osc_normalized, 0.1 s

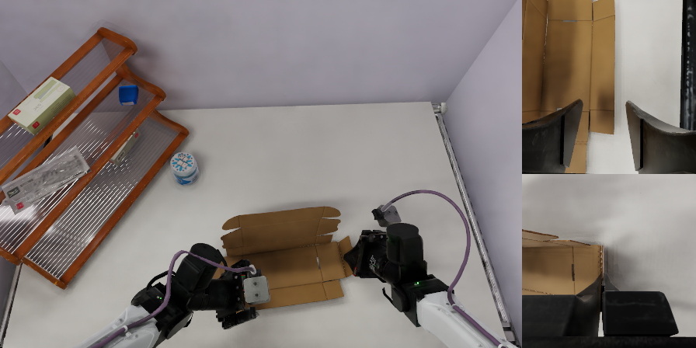R 297 -214 31, 64 32 -70, 6 -93 -37, 1. L 201 14 75, 6 -83 -55, -100 -9 3, 60. Camera 58 13 918, 46 -3 -89, -4 -100 1

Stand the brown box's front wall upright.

[0.000, 0.000, 0.000, 0.000, 0.000, 0.000, 1.00, 0.000, -0.002, 0.003, -0.006, -0.004, 0.004, -0.38]
